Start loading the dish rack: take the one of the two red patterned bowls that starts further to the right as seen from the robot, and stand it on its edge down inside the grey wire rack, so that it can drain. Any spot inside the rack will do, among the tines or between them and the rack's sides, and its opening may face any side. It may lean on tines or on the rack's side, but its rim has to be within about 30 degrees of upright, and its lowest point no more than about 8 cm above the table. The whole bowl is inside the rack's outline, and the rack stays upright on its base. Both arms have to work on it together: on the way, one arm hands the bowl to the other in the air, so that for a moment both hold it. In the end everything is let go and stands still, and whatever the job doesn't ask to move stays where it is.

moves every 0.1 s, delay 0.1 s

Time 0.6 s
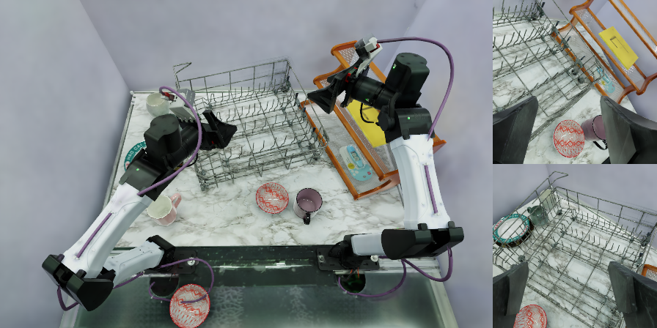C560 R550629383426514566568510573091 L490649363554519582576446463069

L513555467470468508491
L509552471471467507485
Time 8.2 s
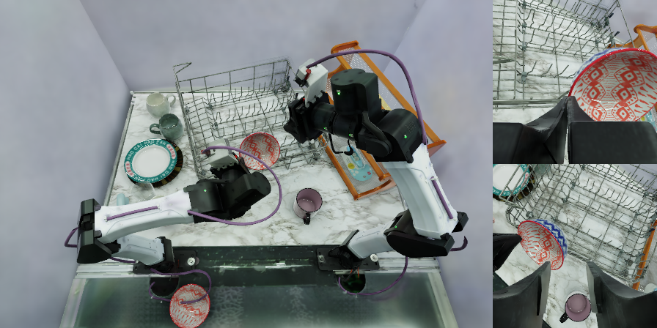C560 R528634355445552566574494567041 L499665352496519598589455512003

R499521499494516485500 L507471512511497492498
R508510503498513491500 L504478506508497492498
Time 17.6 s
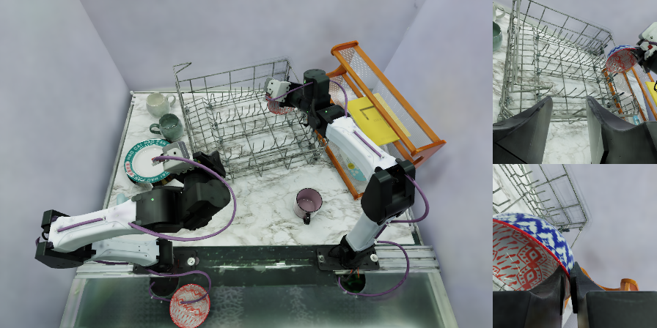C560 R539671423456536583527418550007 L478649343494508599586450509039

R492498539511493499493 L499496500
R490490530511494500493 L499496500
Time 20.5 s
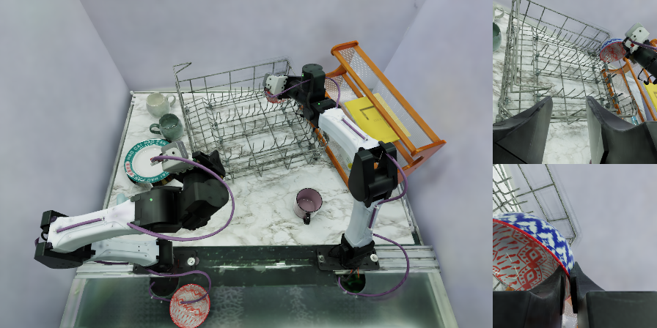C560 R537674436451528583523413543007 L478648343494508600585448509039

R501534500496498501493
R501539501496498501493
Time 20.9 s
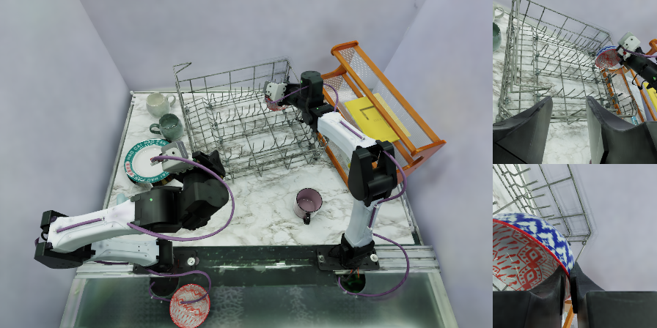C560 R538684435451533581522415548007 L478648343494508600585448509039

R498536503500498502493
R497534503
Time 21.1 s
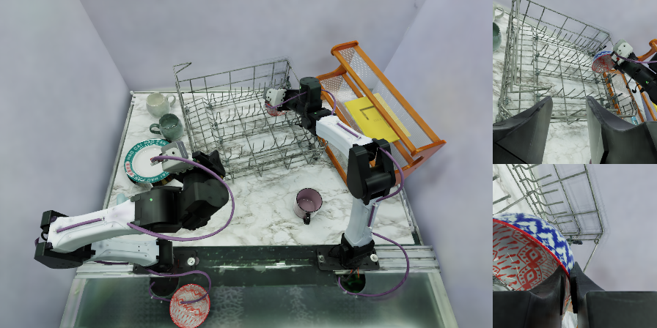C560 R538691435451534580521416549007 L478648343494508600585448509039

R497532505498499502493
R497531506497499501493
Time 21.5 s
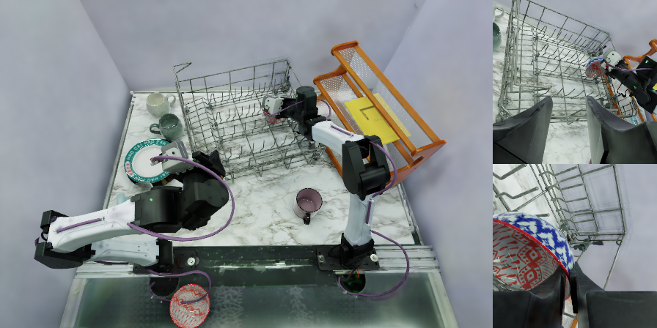C560 R537703436451538578520417553007 L478648343494508600585448509039

R498515507494500500493
R498512507494500500493
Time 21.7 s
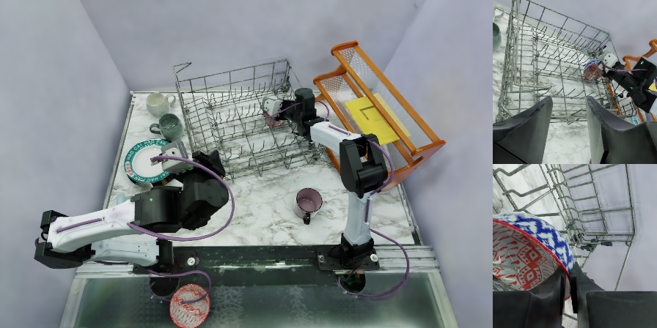C560 R537706436451539578520418554007 L478648343494508600585448509039

R498511504494500500493
R499504503496500501493
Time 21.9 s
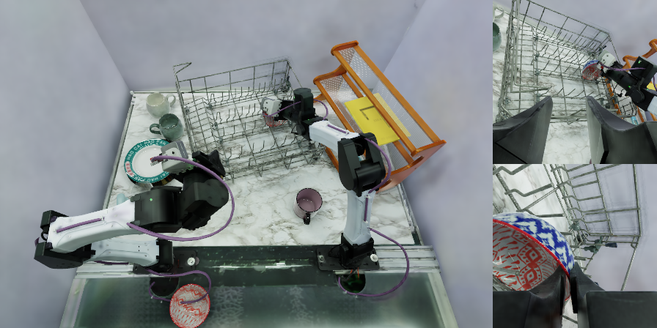C560 R537708437451541577519419556007 L478648343494508600585448509039

R499502502497500501493
R499501502497500501493
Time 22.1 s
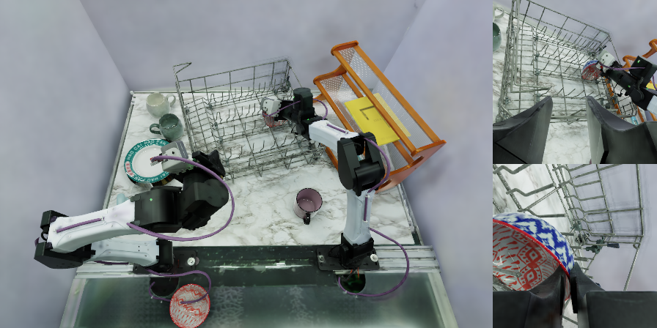C560 R537709437451542576519420556007 L478648343494508600585448509039

R499501502
R499501502
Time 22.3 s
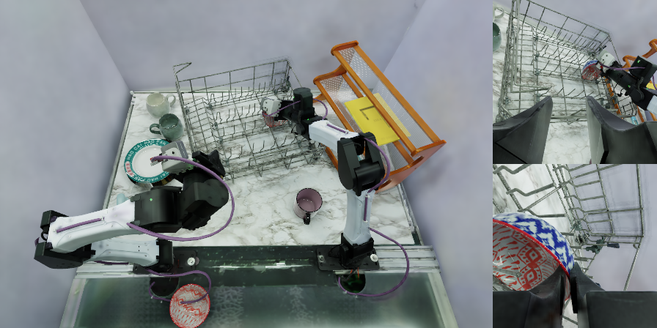C560 R537709437451542576519420557007 L478648343494508600585448509039

hold
hold
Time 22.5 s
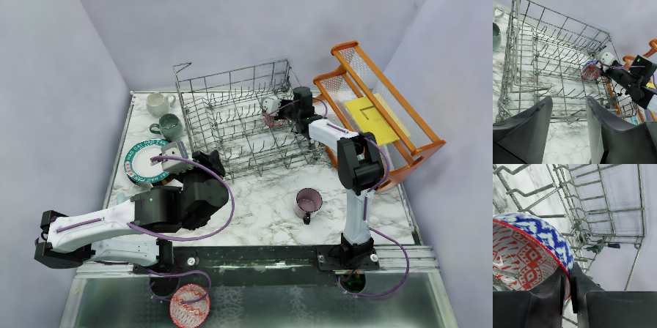C560 R537709438451543576519421558007 L478648343494508600585448509039

hold
hold
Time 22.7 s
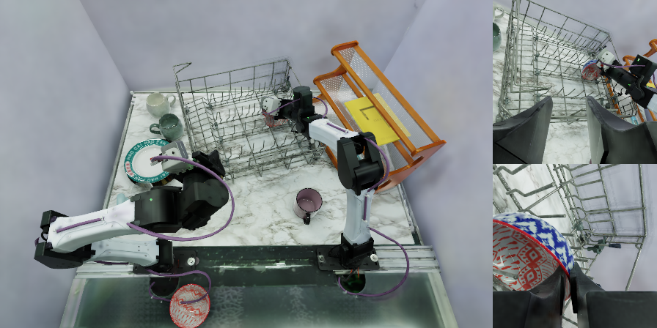C560 R537709438451544576520421558007 L478648343494508600585448509039

hold
hold
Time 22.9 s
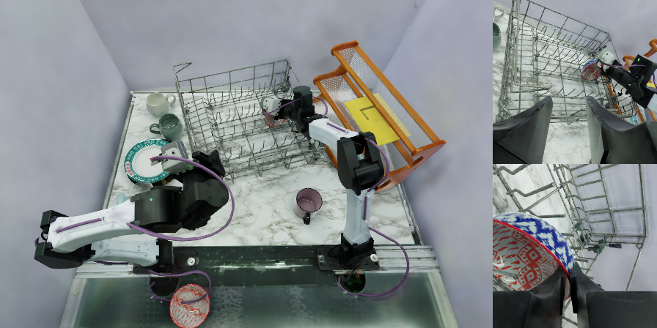C560 R537709438451544575520421559007 L478648343494508600585448509039

R500500500500500500515
R500500500500500500515
R500499500500500500514
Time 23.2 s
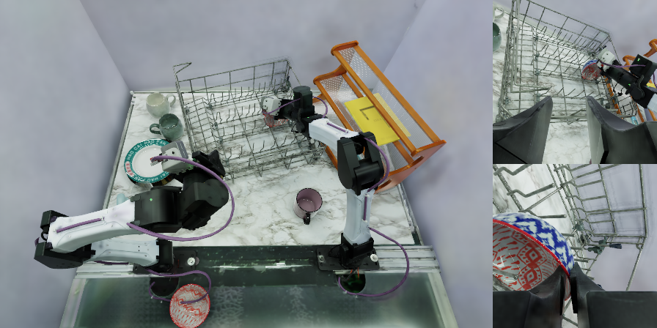C560 R537709438451544575520421558014 L478648343494508600585448509039

R501502499
R507497489
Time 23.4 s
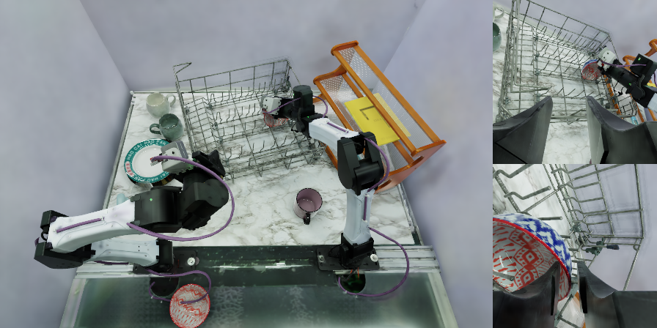C560 R536708438451543576520421558021 L478648343494508600585448509039

R513489480
R519471470
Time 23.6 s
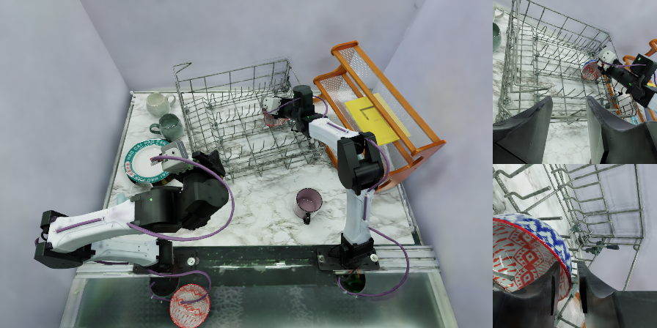C560 R537708438451543575520421558021 L478648343494508600585448509039

R522448462
R519432465501500500509
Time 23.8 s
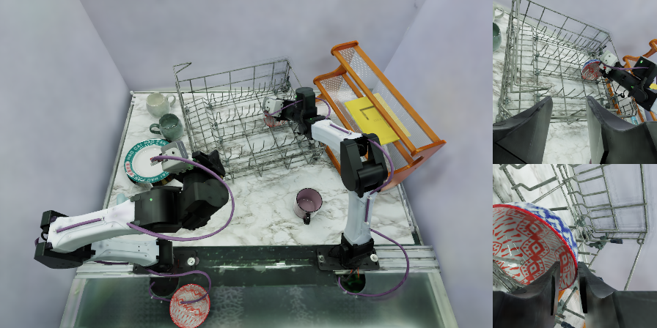C560 R539707434451544575520422559021 L478648343494508600585448509039

R514428469501499500509
R509449475499499499516
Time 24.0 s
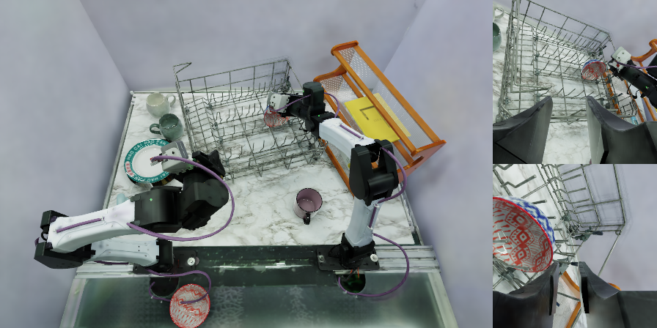C560 R542694431451541577522420556026 L478648343494508600585448509039

R506469481496499498510
R505488485495499497507
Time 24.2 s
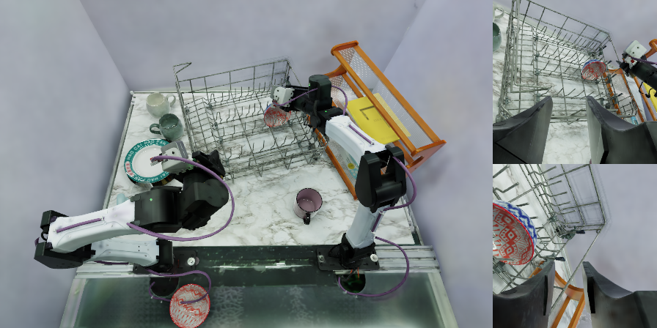C560 R543684428450539577522419555035 L478648343494508600585448509039

R504498487495500497500
R504497489497500498500
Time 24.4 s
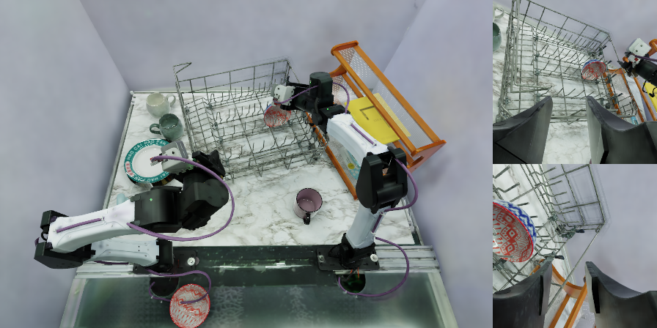C560 R543683428450540577522420556039 L478648343494508600585448509039

R504494491
R503492492
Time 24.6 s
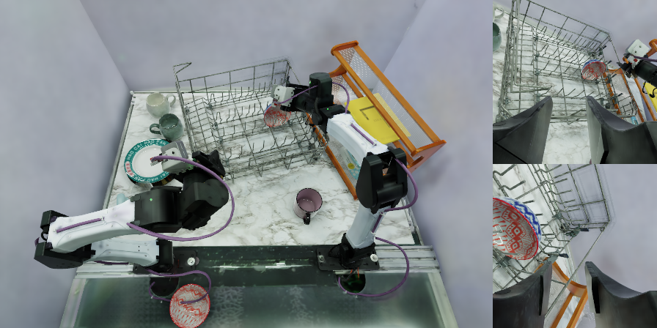C560 R543685427450543575521422559039 L478648343494508600585448509039

R503491493
R503491493
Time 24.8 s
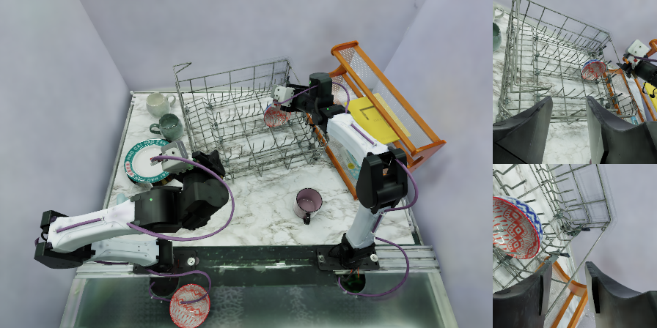C560 R543685426450544575521422559039 L478648343494508600585448509039

R502492495
R502497498
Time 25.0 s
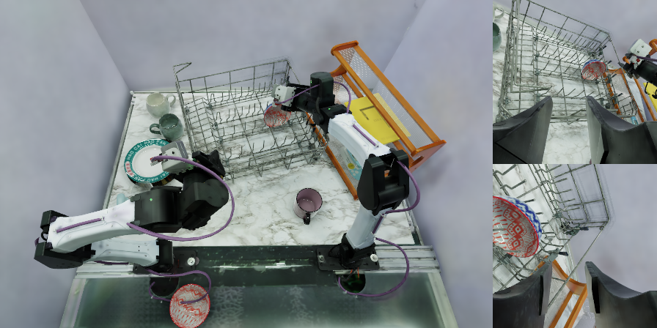C560 R544682425450543575521422558039 L478648343494508600585448509039

R501503500
R501507500
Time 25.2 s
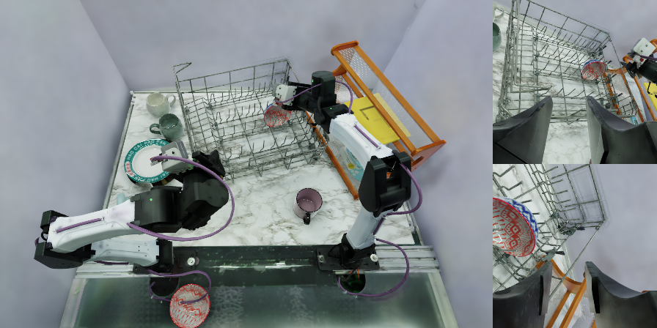C560 R544681425450542576521421558039 L478648343494508600585448509039

R500506501
R500506501
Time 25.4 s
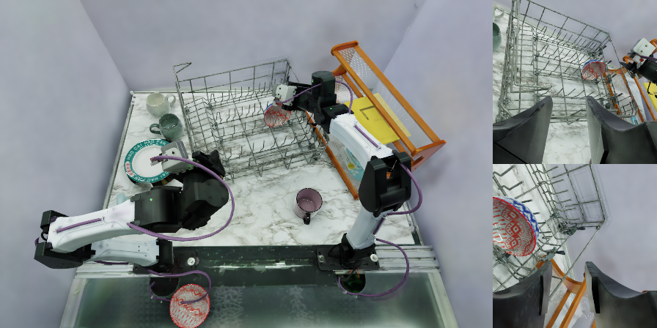C560 R544681425450542576521421558039 L478648343494508600585448509039

R500506501
R501506501
R500505501
R500506501
R500505501
R500505501
R500505501
R500505500
R500505500
R500505500
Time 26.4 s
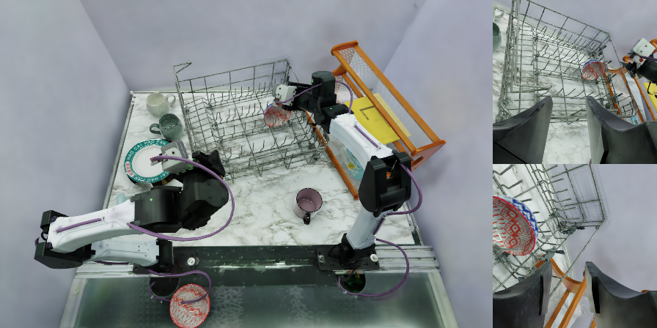C560 R544681425451542576521421558039 L478648343494508600585448509039

R500503501
R499502501
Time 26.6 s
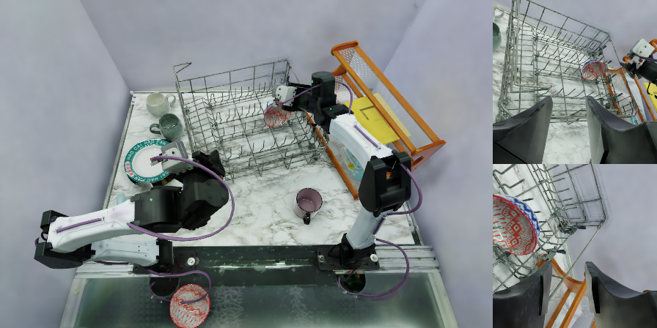C560 R544682425451543576521421558039 L478648343494508600585448509039

R500502501
hold
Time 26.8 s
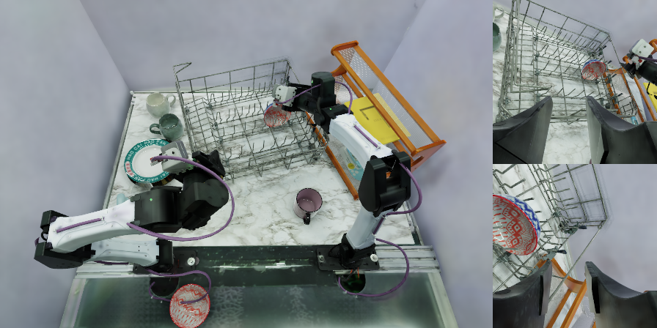C560 R544682425451543576520421558039 L478648343494508600585448509039

hold
hold
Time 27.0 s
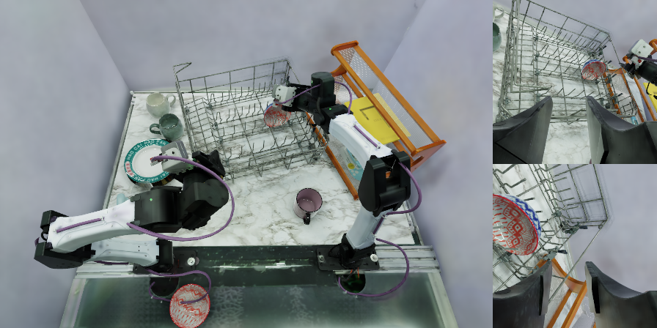C560 R544682425451543575520421558039 L478648343494508600585448509039

hold
hold
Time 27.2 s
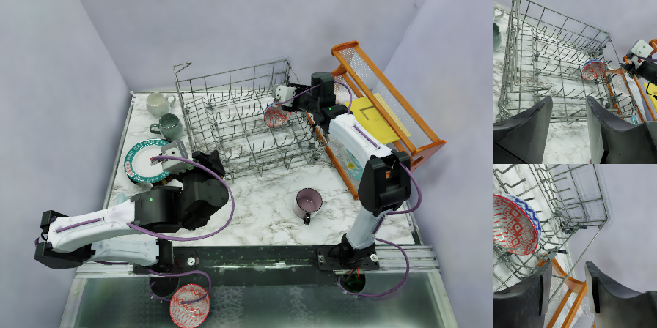C560 R544682425451543575520421558039 L478648343494508600585448509039

hold
hold
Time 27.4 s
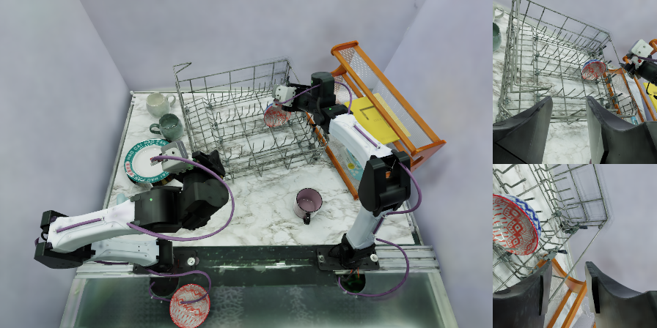C560 R544682425451543575520421558039 L478648343494508600585448509039

hold
hold
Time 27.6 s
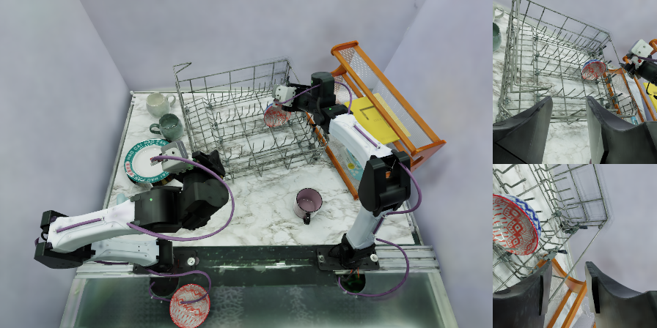C560 R544682425451543575520421558039 L478648343494508600585448509039

hold
hold
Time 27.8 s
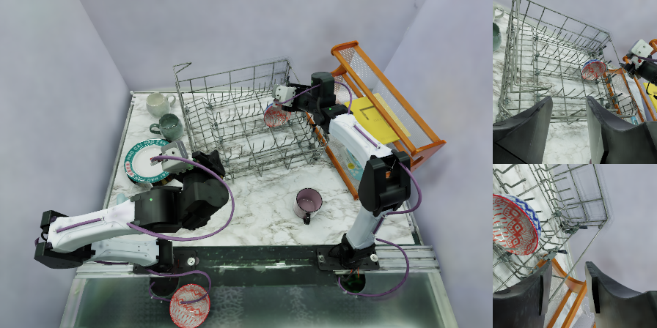C560 R544682425451543575520421558039 L478648343494508600585448509039

hold
hold
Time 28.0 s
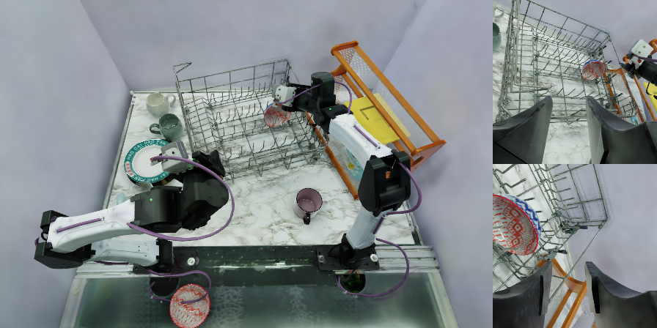C560 R544682425451543575520421558039 L478648343494508600585448509039

done
